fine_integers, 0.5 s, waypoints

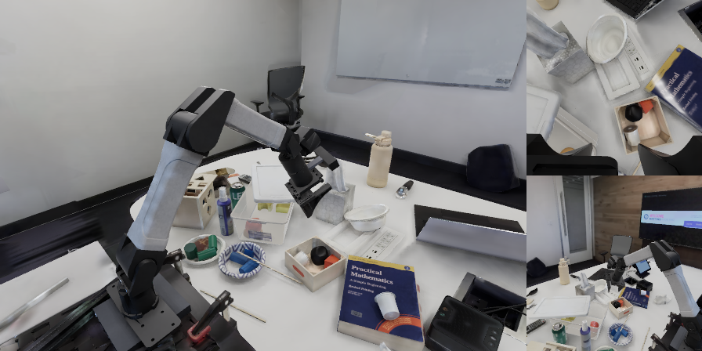R 489 -38 194, 46 -16 -87, -47 -88 -9, 70. Camera -105 -469 663, 63 63 -44, 69 -72 -4
48905,-3777,19391,29018,-7705,7865,6979

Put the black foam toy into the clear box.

47989,-8800,12658,27014,-12208,8153,6954
